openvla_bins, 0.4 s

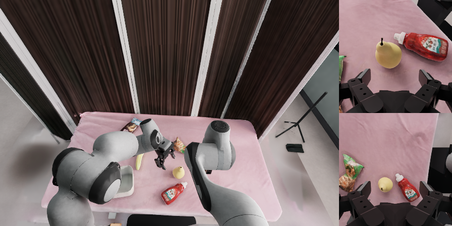R 181 258 905, -2 64 77, -1 77 -64, 85. L -2 310 1088, 39 81 45, -61 59 -53, 85. Camera 1155, 1 -65 -76

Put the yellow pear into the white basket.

128 128 128 128 128 128 255 136 131 133 127 134 128 255
